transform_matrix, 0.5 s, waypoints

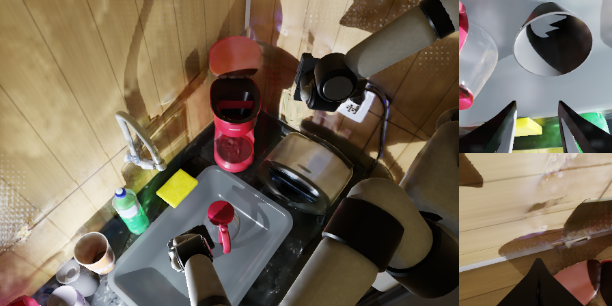R 353 -156 519, 55 -80 -25, -7 25 -96, 0. L 400 263 148, 41 -16 -90, 37 93 0, 38. Camera 114 440 1064, 35 -43 -83, -78 -62 0
right matrix: -0.833 -0.070 0.548 0.353 -0.546 0.253 -0.798 -0.156 -0.083 -0.965 -0.249 0.519; gripper: 0.000
left matrix: -0.837 0.366 0.407 0.400 0.329 0.931 -0.160 0.263 -0.438 0.000 -0.899 0.148; gripper: 0.038

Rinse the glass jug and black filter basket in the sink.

right matrix: -0.833 -0.071 0.549 0.353 -0.548 0.252 -0.798 -0.156 -0.081 -0.965 -0.249 0.519
left matrix: -0.856 0.372 0.358 0.391 0.346 0.928 -0.137 0.285 -0.383 0.007 -0.924 0.126; gripper: 0.039
